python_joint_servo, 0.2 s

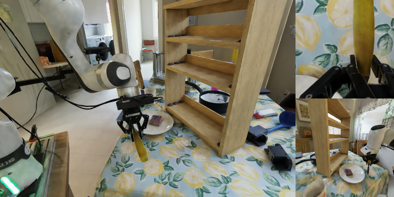R joints -19 10 19 -145 -45 145 -43, 436 -40 65, -2 -35 -93, -100 9 -1, 26. Camera 297 -529 490, 34 83 -43, 91 -40 -5
arm.servo_j([-0.327, 0.178, 0.333, -2.525, -0.781, 2.523, -0.750])
arm.gripper.move(0.026)

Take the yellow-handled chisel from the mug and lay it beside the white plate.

arm.servo_j([-0.325, 0.214, 0.290, -2.554, -0.922, 2.565, -0.698])
arm.gripper.move(0.000)
